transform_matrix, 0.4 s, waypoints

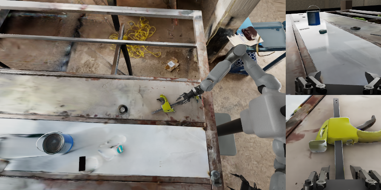R 621 -160 22, 62 29 -73, 42 -91 0, 42. L 299 448 126, 88 -38 -28, -40 -92 -3, 89. Camera 928 285 1343, 2 -36 -93, -100 -4 0
right matrix: 0.659 0.419 0.624 0.621 0.305 -0.908 0.287 -0.160 0.687 0.001 -0.726 0.022; gripper: 0.042
left matrix: 0.250 -0.400 0.882 0.299 -0.139 -0.916 -0.376 0.448 0.958 -0.029 -0.285 0.126; gripper: 0.089

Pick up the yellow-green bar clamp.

right matrix: 0.655 0.420 0.627 0.641 0.305 -0.907 0.289 -0.151 0.691 0.002 -0.723 0.012
